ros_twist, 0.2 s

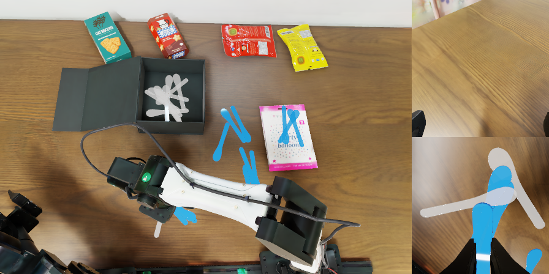R 170 68 77, -2 -3 -100, 84 -54 0, 11. L 181 430 141, 67 59 -46, 66 -75 1, 90. Camera 31 45 924, 33 -10 -94, -11 -99 7

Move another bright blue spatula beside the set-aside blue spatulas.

right_twist: {linear: {x: 0.046, y: -0.129, z: -0.016}, angular: {x: -0.02, y: 0.01, z: -0.38}}
right_gripper: {position: 0.000}
left_twist: {linear: {x: 0.000, y: 0.000, z: 0.000}, angular: {x: 0.00, y: 0.00, z: 0.00}}
left_gripper: {position: 0.090}
